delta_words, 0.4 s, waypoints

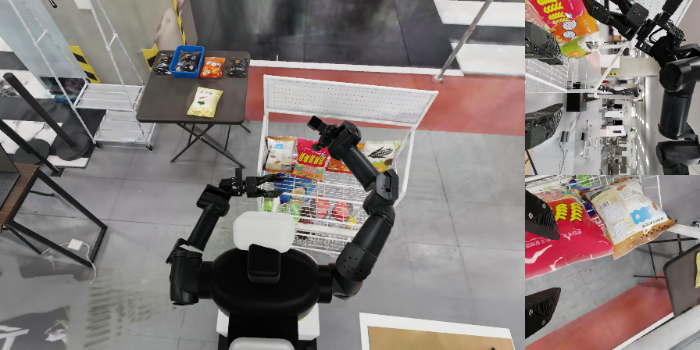R 254 1164 898, -21 82 53, 50 -37 78, 63. L 82 1157 643, 100 0 6, 6 3 -100, 51. Camera 1409, -1 86 52, 100 1 0

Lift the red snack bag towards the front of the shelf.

R right 3 down 1 near 9 tipnear 3 ccw 18 tipright 10 open 6 L right 0 tipaway 0 close 1
